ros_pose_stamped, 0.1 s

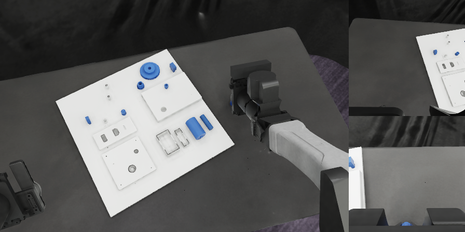R 487 -290 40, 81 -6 -59, -8 -100 0, 13. L 334 255 207, 71 1 -70, 2 -100 1, 73. Camera 159 -2 780, 40 -13 -91, -29 -96 1
right_pose: {position: {x: 0.4872, y: -0.2895, z: 0.0401}, orientation: {x: 0.890, y: -0.033, z: 0.454, w: 0.018}}
right_gripper: {position: 0.0131}
left_pose: {position: {x: 0.3341, y: 0.2552, z: 0.2066}, orientation: {x: 0.923, y: 0.013, z: 0.384, w: 0.002}}
left_gripper: {position: 0.0732}

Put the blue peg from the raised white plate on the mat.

right_pose: {position: {x: 0.4903, y: -0.2874, z: 0.0410}, orientation: {x: 0.889, y: -0.033, z: 0.457, w: 0.018}}
right_gripper: {position: 0.0000}
left_pose: {position: {x: 0.3340, y: 0.2552, z: 0.2064}, orientation: {x: 0.923, y: 0.013, z: 0.384, w: 0.002}}
